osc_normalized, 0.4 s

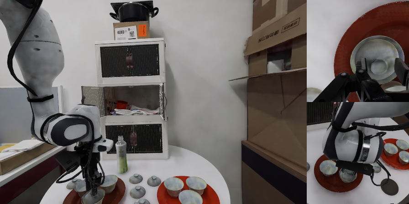R 394 45 83, -1 0 -100, 33 94 0, 45. Camera 25 -382 459, 92 37 -6, 37 -93 -4

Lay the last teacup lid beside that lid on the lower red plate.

[0.004, -0.003, -0.002, 0.000, 0.000, 0.000, -0.03]
